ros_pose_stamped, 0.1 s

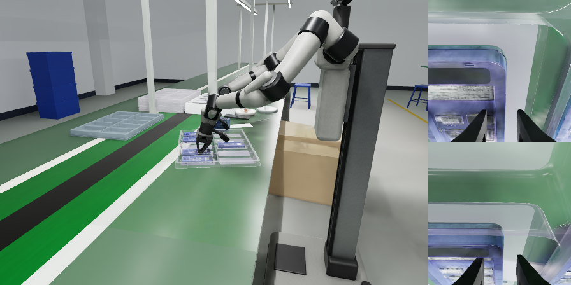R 579 -144 23, 43 15 -89, -34 94 -1, 20. L 512 118 22, 25 8 -96, -33 94 -1, 19. Camera 130 1278 477, 25 -91 -32, -96 -26 0
right_pose: {position: {x: 0.5794, y: -0.1443, z: 0.0227}, orientation: {x: -0.167, y: 0.957, z: 0.036, w: 0.233}}
right_gripper: {position: 0.0202}
left_pose: {position: {x: 0.5117, y: 0.1179, z: 0.0219}, orientation: {x: -0.167, y: 0.977, z: 0.018, w: 0.132}}
left_gripper: {position: 0.0195}

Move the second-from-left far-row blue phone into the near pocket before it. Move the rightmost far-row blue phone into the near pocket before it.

right_pose: {position: {x: 0.5779, y: -0.1436, z: 0.0212}, orientation: {x: -0.166, y: 0.958, z: 0.037, w: 0.231}}
right_gripper: {position: 0.0210}
left_gripper: {position: 0.0202}
